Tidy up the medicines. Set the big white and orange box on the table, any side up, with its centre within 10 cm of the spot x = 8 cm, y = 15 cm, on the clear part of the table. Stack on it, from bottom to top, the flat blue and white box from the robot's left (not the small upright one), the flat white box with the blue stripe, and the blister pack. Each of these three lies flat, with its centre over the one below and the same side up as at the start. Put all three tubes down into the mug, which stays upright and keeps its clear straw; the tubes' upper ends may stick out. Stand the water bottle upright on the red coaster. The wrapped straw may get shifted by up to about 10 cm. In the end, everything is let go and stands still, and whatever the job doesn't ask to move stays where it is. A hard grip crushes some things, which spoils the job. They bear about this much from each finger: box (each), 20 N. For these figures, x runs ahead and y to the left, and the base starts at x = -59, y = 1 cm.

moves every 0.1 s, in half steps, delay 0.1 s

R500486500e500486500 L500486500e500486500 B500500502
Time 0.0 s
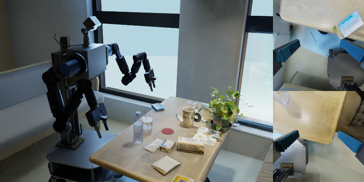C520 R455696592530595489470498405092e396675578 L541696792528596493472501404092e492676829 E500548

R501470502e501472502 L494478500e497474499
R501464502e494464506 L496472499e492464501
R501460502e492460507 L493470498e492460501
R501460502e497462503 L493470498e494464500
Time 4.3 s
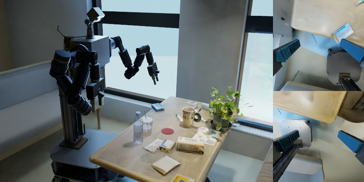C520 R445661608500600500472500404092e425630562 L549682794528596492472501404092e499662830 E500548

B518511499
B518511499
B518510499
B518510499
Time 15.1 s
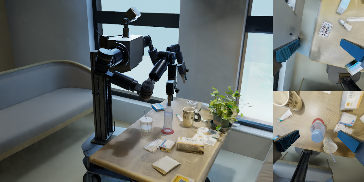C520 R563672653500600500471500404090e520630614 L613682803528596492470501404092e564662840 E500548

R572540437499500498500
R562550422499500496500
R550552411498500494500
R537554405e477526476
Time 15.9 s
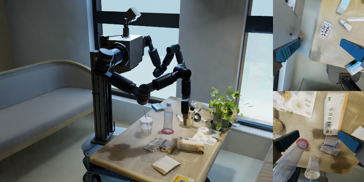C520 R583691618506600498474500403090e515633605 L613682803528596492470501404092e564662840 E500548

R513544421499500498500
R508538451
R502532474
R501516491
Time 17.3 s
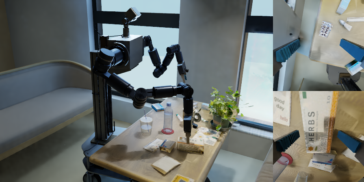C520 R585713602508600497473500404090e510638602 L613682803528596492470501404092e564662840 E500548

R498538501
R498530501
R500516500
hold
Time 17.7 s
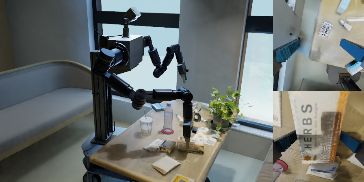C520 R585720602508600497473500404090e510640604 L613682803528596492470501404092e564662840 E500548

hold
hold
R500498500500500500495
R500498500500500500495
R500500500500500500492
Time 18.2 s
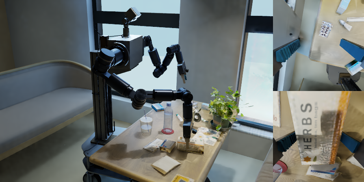C520 R585721602508600497473500404087e510640605 L613682803528596492470501404092e564662840 E500548

R500500500500500500492
R500498500500500500492
R500498500500500500492
R500498500500500500492
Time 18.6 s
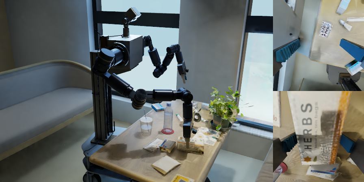C520 R585721602508600497473500404075e510640605 L613682803528596492470501404092e564662840 E500548

R500500500500500500492
R500500500500500500493
R500498500500500500493
R500498500500500500495
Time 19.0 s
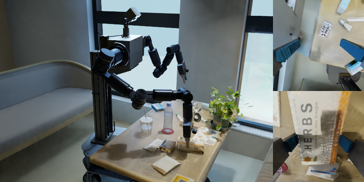C520 R585721602508600497473500404071e510640605 L613682803528596492470501404092e564662840 E500548

R500500500500500500506
R504474505 L487506486500504500500
R510448509 L471512472500508500500
R516430541502506499500 L450520454501516502500
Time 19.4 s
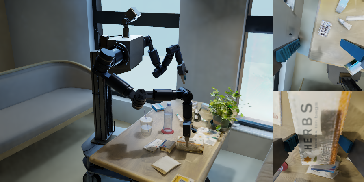C520 R585718603507600497474499404071e511640605 L611683801528596492468501405092e564662839 E500548

R521420569502512499500 L437528439499522503500e488508508
R522418588500518500500 L425532431499530503500e485508518
R521420597500522500500 L419534431501538502500
R523422602500526500500 L414536430498540501500
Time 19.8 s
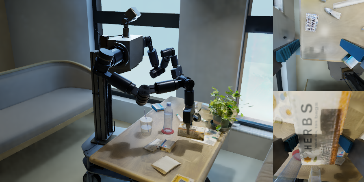C520 R588702618506600497462500408071e516634610 L598689787524596487451500413092e558666836 E500548

R523424602500530500500 L411536431496542499500e329562354
R516428602500530500500 L410534436494536502500e341528396
R514426607500532500500e533454588 L416530440496532501500e385510449
R502436611500534500500e524464589 L420530445496534499500
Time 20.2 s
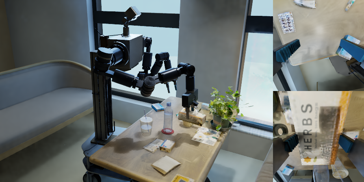C520 R593687640506600496441500419071e524626625 L580696773520596478427500432092e531676815 E500548

R490442618501536502500 L418530448495534498500
R475454617501538502500 L419530450497532497500
R460468624501538502500 L417530450497530497500
R449482617500536500500 L421528455497524497500
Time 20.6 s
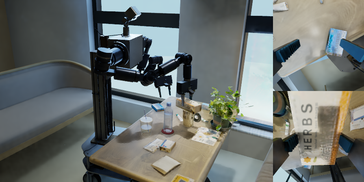C520 R589676664504600495420500440071e526623645 L563703762515594471412499452092e515677816 E500548

R437494613500536500500e483512555 L427526462497520499500e429492508
R430520604498536501500e477524544 L448518473500514500500e434490493
R428536597498534501500 L464512481498506501500
R429562582500532500500 L484504491
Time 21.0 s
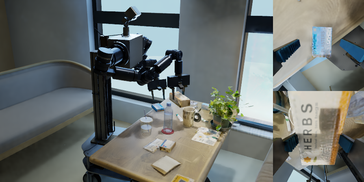C520 R577677687503600493406501467071e522626657 L551707755513594468407500464092e503676818 E500548

R431584564500530500500 L495500498e468490481
R438598542498528501500 Le463486473
R443610530498526501500
R448606522500522500500e463552491
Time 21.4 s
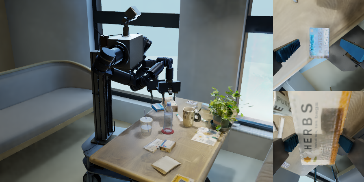C520 R563695699502600492401501489071e514638662 L549708754512594467406500465092e497675815 E500548

R453598518500516500500e471542483 Le477490482
R469572509501508502500 Le467486473
R483550506
R494524502
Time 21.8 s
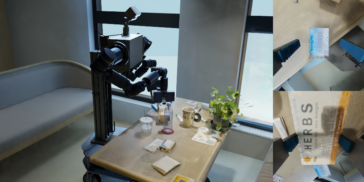C520 R555713703500600492400500499071e507646661 L549708754512594467407500464092e494674813 E500548

R498504501
hold
hold
hold
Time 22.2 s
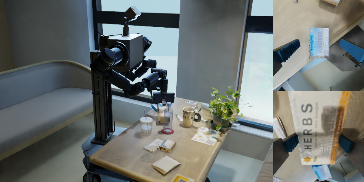C520 R555715703500600492400500499071e507647661 L549708754512594467406500465092e494673813 E500548

hold
hold
hold
R499514498 L501522502
R501530496 L501548502500502500500
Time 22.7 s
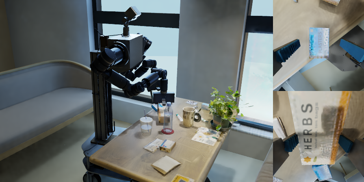C520 R555715703501600492400501499071e507647661 L549709754513594467407500464092e493673813 E500548

R501528496 L499560503
R499520498 L499562503500502500500e477492527
R500508500e513490487 L499552503e480492515
Re518488483 L498542501
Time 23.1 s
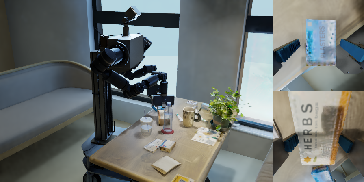C520 R555721702500600492400500499072e506648660 L550721755513594467406501466092e490673819 E500548

L500520500
L501504502
hold
hold
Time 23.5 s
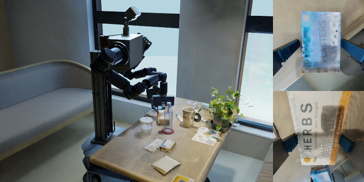C520 R555721702500600492400500499072e507647659 L550725755512594468406501466092e489672821 E500548

R500500500500500500519 L497498499500500500495
R500500500500500500519 L498498501500500500495
R500500500500500500507 L500500500500500500492
L500500500500500500492
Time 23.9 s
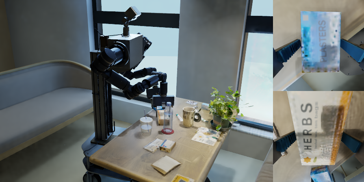C520 R555721702500600492400500499091e507647658 L550725755512594467406500466087e489672821 E500548

L500498500500500500492
L500498500500500500492
L500498500500500500492
L500500500500500500492
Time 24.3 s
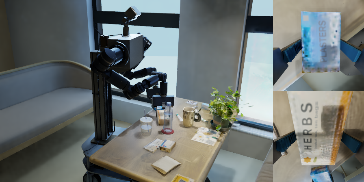C520 R555721702500600492400500499091e507647658 L550725755512594467406500466076e489672821 E500548

L500500500500500500492
L500498500502500499492
L500498500500500500492
L500500500500500500492
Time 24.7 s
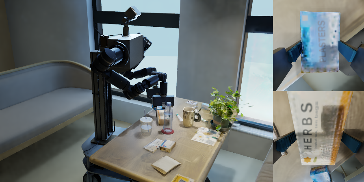C520 R555721702500600492400500499091e507647658 L550725755513594468406501466067e489672821 E500548

L500500500500500500492
L500498500500500500495
L500498500500500500506
R499476498 L501478496
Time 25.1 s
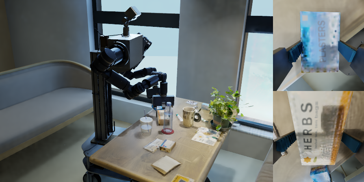C520 R555721702500600492400500499091e508647658 L550725755512594467406501466066e489672820 E500548

R501452497 L501458491
R507426483499502498500 L505440466500504500500
R511404471499504498500 L508426442500508500500
R517396456500506500500e541462459 L512430418500514500500
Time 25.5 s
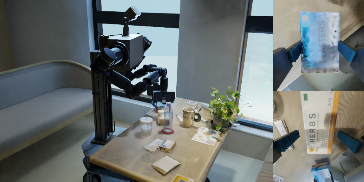C520 R555709700501600492400501499091e510645656 L550715750511594467405500468066e492672812 E500548

R520392449502508499500e545456453 L513438402500520500500
R524392439502510499500 L514454394500522500500
R521392438502512499500 L514468387500524500500e584486431
R515402427501514497500 L516482385497524499500e592484447
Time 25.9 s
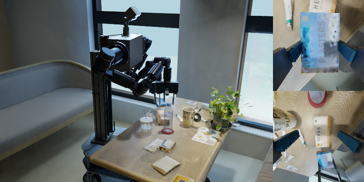C520 R559687689500600493400501507091e518638647 L552705729506594467402500482066e505670793 E500548

R511410416501514497500 L517492384499522498500
R504428401502514499500 L514494394499516498500
R499444392502516499500 L512494405497514499500e574472462
R490468383502516499500e496498406 L508506436498508501500e570486489
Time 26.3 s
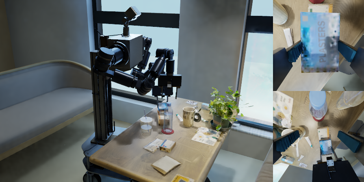C520 R561670670500600495401501517091e522633635 L554704706502594466400501496066e519665782 E500548

R484484379504516499500e484504398 L510516467
R481504377502516499500 L504510486
R480518380502516499500 L501500496
R482538386503516501500 Le531502511
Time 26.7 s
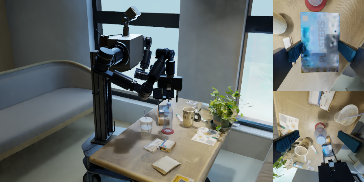C520 R558667645501600497404502529091e517635616 L556706699501594466400501499066e527664781 E500548

R486554391503516501500e441520406 Le536502513
R489574405502516499500e432524413
R492588414502514499500
R494598426503512501500
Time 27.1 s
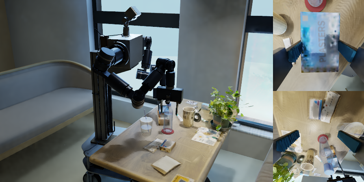C520 R556680624501600499408501539091e505641599 L555706699501594466400500499066e531664782 E500548

R496604432503512501500
R497598442500510500500 Le525500511
R497590448500510500500 Le527500510
R497566467
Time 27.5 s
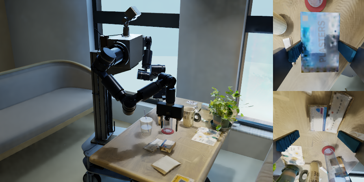C520 R555701610501600500411501546091e493647593 L555706699501594466400500499066e533664783 E500548

R497544484
R500520494
R499506498
hold
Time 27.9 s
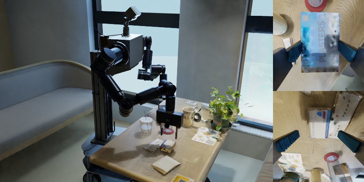C520 R555709607501600500412501548091e490649592 L556706699501594466400500499066e533664783 E500548

hold
hold
hold
R499518496500498500500 L499514498
R495538491 L497530497
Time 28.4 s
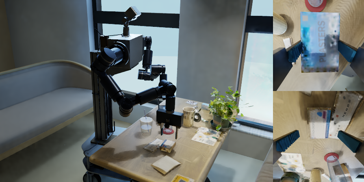C520 R555710607501600500412501547091e489650593 L556706699501594465400501499066e534664783 E500548

R490550491500498500500 L497526499
R492556490 L500520500
R496546495 L500510500
R497536499
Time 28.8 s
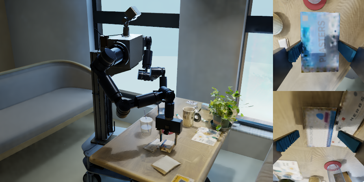C520 R554720605501600500411501546091e486652593 L555711698500594465400500499066e534665785 E500548

R497518499
hold
hold
hold
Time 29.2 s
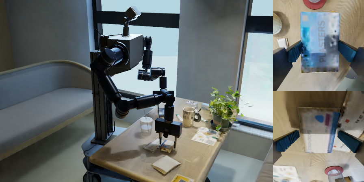C520 R553724604501600500411501546091e485653593 L555711698500594465400500499066e534665785 E500548

R500500500500498500495 L500498500500500500526
R500500500500498500495 L500498500500500500526
R500498500500500500492 L500498500500500500511
R500498500500500500492
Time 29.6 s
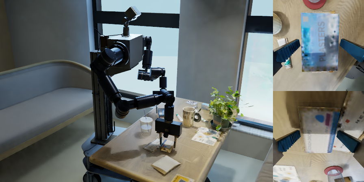C520 R553724604501600500411501545084e485653593 L555711698500594465400500499092e534665785 E500548

R500500500500500500492
R501500502500500500492
R500498500500500500492
R500498500500500500492
